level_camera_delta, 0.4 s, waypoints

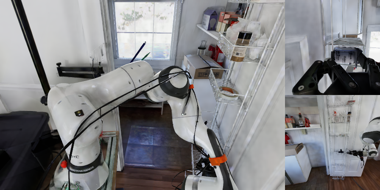R 371 685 487, 50 13 86, -86 -2 51, 56. Camera 631, 1 53 85, 100 -1 0

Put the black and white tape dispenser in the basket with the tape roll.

R451482460494498502460
